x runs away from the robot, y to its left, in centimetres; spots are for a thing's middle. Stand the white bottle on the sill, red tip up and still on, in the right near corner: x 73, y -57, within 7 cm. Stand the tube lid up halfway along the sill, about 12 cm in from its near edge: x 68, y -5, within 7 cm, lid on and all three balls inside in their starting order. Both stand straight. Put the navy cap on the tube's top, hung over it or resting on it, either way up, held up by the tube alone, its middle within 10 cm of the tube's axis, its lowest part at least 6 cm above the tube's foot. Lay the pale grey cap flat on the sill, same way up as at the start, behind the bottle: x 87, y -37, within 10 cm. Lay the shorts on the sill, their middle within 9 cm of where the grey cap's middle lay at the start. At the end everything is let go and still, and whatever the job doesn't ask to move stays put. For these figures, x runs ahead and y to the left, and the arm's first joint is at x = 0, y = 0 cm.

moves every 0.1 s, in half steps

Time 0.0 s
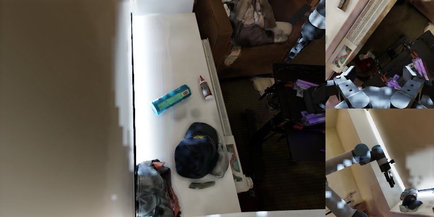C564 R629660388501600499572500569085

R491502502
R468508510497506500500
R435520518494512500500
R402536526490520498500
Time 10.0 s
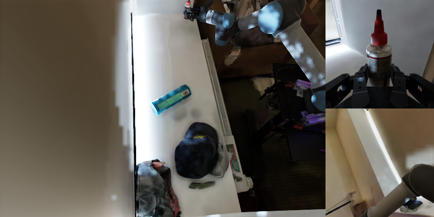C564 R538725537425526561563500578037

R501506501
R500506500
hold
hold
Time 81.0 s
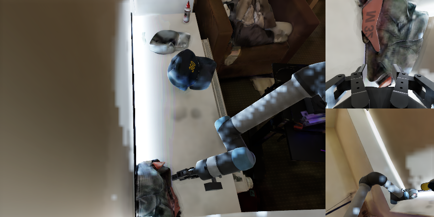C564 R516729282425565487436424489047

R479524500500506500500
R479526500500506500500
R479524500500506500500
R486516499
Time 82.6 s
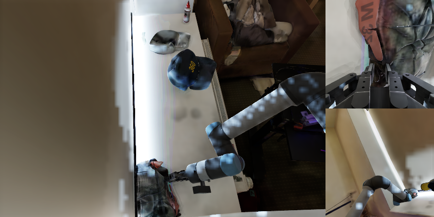C564 R508737282424565491436424492020

R500502500499500499480
R499500501500500500480
hold
hold
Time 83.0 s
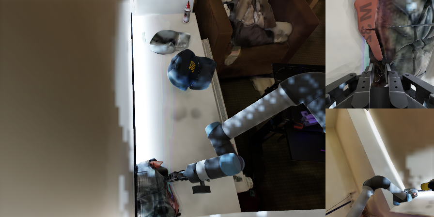C564 R507737282424565491436424492020

hold
hold
R504488499
R508476500
R510466502
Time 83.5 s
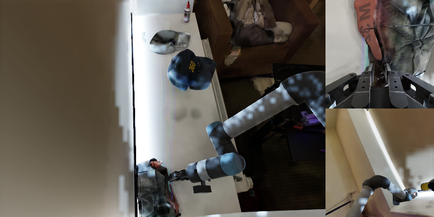C564 R508736282425565491435424492020

R510462502
R507466499
R507464502
R508460503
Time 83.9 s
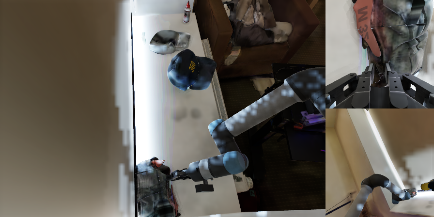C564 R510731283425565491435424492020

R510456505
R510454505
R508456506
R508454506
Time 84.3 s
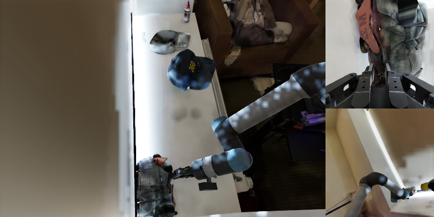C564 R512726284425565491435424492019

R507456505
R507456505
R508456506
R508456509
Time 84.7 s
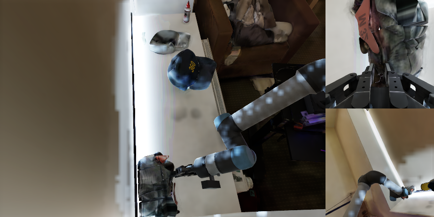C564 R514721285425565491435424492019

R508454509
R508454509
R508454506
R508458506
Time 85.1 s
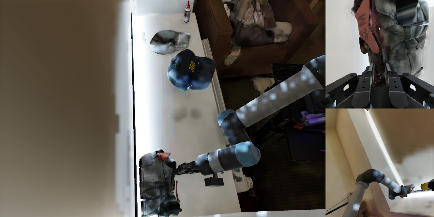C564 R516715286425565491435424492019

R508458506
R508456509
R505462506
R503474503
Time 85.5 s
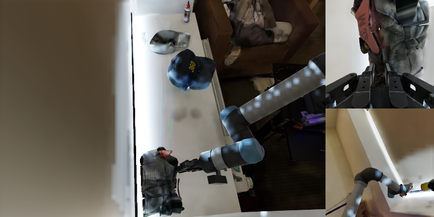C564 R517710287425565491435424492019

R500484500
R499486501
R497486500
R500490500
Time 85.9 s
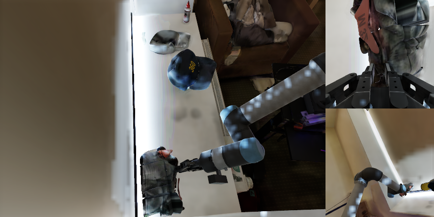C564 R517709287425565491435424492019

R500494500
R500496500
hold
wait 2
R507500507
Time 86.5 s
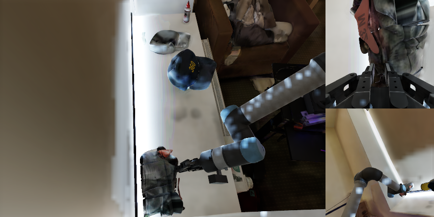C564 R517709287424565491436424492019

R530506527
R561512556
R593516580
R620516594
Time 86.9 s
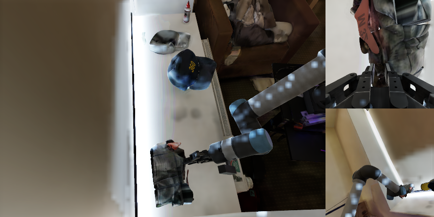C564 R529711297424565491436424492019

R639516598
R645512596
R637508584
R614504564
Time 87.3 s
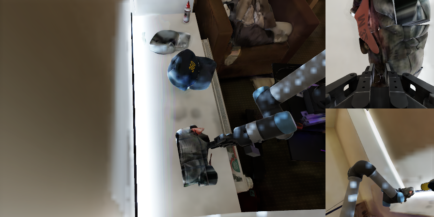C564 R554713314424565491436424492019

R576502539
R534502517
R510502505
hold
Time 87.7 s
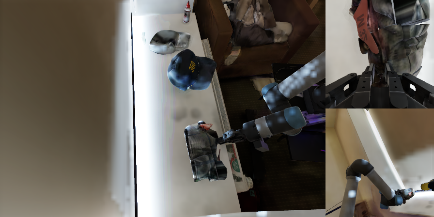C564 R561712317424565491436424492019

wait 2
R501514501
R504526502
R504536502
R506538500
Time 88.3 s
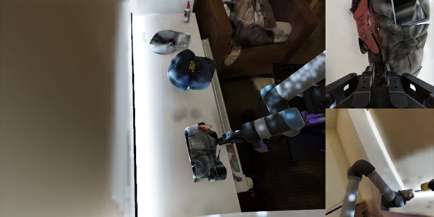C564 R561716317424564491436423492019

R504540502
R506540500
R506536500
R506536500
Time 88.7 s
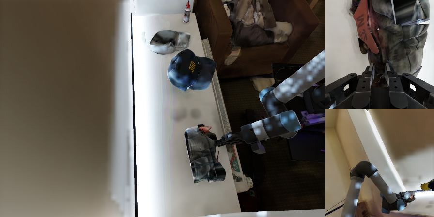C564 R562721317424564491436423492019

R506538500
R506542500
R506540500
R506540500
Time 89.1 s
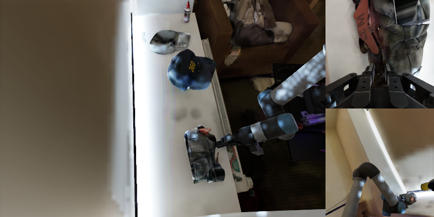C564 R563727317424564491436423492019

R506540500
R506534500
R503528500
R501524499
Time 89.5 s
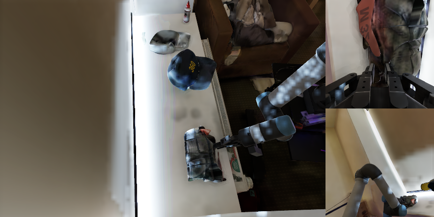C564 R563732318424564491436423492019

R501526499
R501524499
R503518500500500500535
R503512500500500500535
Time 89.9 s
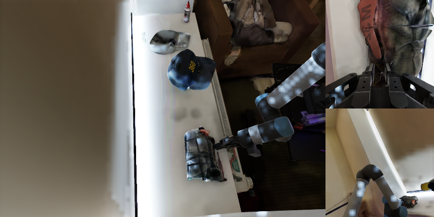C564 R563734317424564491437423492023

R503508500500500500535
R503510500500500497527
R503510500500500497515
R500506500
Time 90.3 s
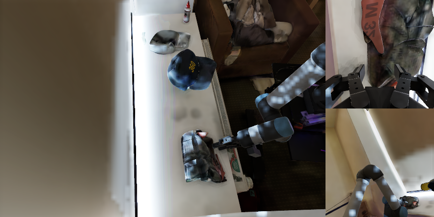C564 R563735317424564491436424492054

hold
hold
hold
hold
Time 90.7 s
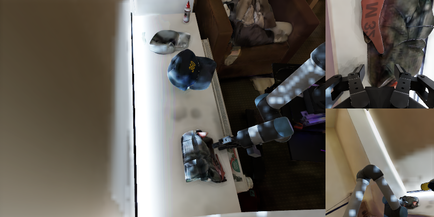C564 R563735317424565491436424492054

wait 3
R510494502
R518486502
R525478504
R524474503
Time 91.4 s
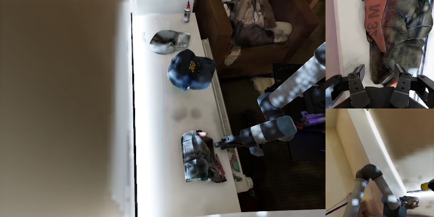C564 R566734318425565491435424492054

R523474501
R521472500
R521470500
R517474501
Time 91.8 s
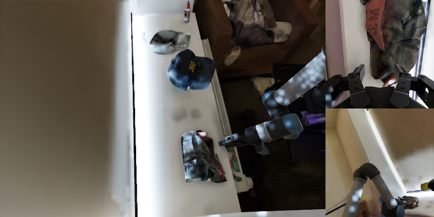C564 R570730319425565491435424492054

R514472501501500501531
R514470501501500501531
R516464499501500501531
R516464499500500500519
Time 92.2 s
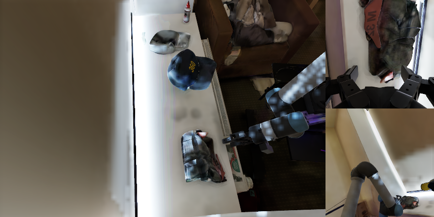C564 R573725319424565491436424492081

R516464499500500500507
R517464501
R517466501
R511476501
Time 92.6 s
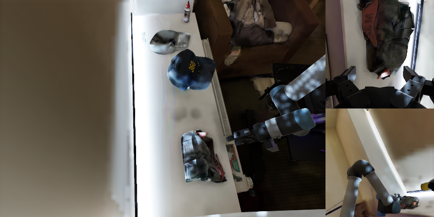C564 R575720319425565491435424492085

R507486499
R503494497
R501494499
R501494499
R501494499
R501496499
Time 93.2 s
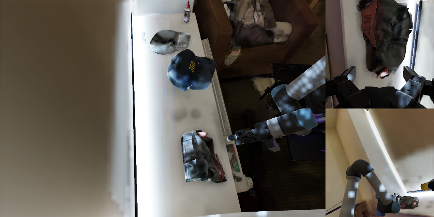C564 R576719319425565491436424492085

hold
hold
hold
hold
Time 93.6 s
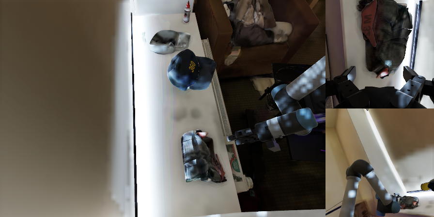C564 R576719319424565491436424492085

hold
hold
hold
hold
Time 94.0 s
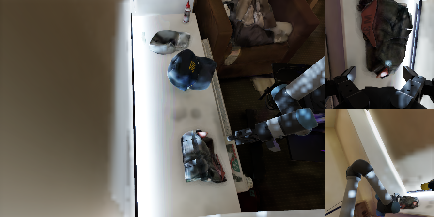C564 R576719319424565491436424492085

hold
hold
hold
hold
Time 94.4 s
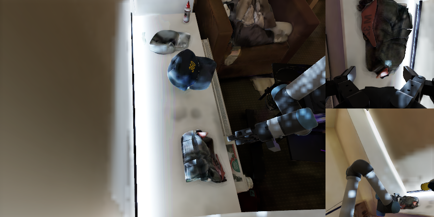C564 R576719319424565491436424492085

done
